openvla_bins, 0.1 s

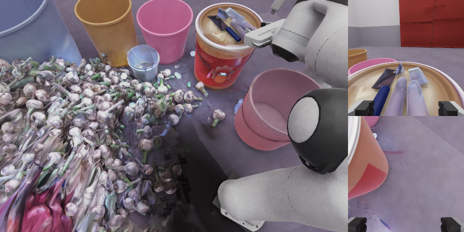R 483 -512 839, -6 34 94, 60 -74 31, 78. L 332 -357 730, -46 -61 64, 88 -42 22, 67. Camera 900, -1 -43 -90

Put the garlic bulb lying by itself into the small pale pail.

128 128 128 128 128 128 255 128 140 126 116 132 113 219
